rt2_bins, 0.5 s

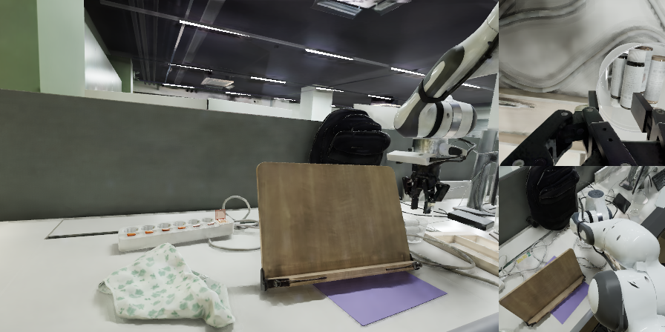R 529 -499 118, -1 -1 -100, 99 -12 0, 40. Camera 44 310 308, 91 -39 -12, -39 -92 7

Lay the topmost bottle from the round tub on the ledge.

0 140 126 126 128 128 128 140
